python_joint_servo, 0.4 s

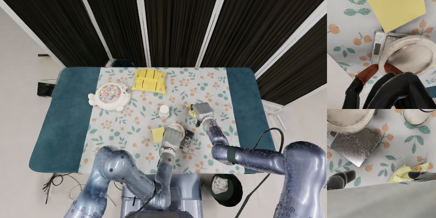R joints 72 -68 5 -102 -4 51 -49, 475 -182 125, -4 25 -97, 98 19 1, 84, tips -14 72 140, -22 145 144, -27 74 91, -40 77 73, -56 76 66. L joints -112 -105 -14 -101 -24 90 52, 349 -65 109, 1 -36 -93, 96 -25 10, 9, tips 21 90 122, 46 102 148, 35 73 86, 44 77 67, 58 79 57. Camera 218 -13 847, 39 0 -92, 1 -100 0
right.servo_j([1.252, -1.189, 0.087, -1.780, -0.061, 0.886, -0.862])
right.gripper.move(0.084)
right.move_thumb(-0.014, 0.072, 0.140)
right.move_index(-0.022, 0.145, 0.144)
right.move_middle(-0.027, 0.074, 0.091)
right.move_ring(-0.040, 0.077, 0.073)
right.move_little(-0.056, 0.076, 0.066)
left.servo_j([-1.948, -1.828, -0.252, -1.755, -0.415, 1.579, 0.914])
left.gripper.move(0.009)
left.move_thumb(0.021, 0.090, 0.122)
left.move_index(0.046, 0.102, 0.148)
left.move_middle(0.035, 0.073, 0.086)
left.move_ring(0.044, 0.077, 0.067)
left.move_little(0.058, 0.079, 0.057)

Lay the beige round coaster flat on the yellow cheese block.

right.servo_j([1.428, -1.324, 0.105, -1.584, 0.146, 0.837, -0.933])
right.gripper.move(0.082)
right.move_thumb(-0.014, 0.071, 0.141)
left.servo_j([-1.839, -1.733, -0.167, -1.964, -0.366, 1.674, 0.818])
left.gripper.move(0.000)
left.move_thumb(0.021, 0.089, 0.123)
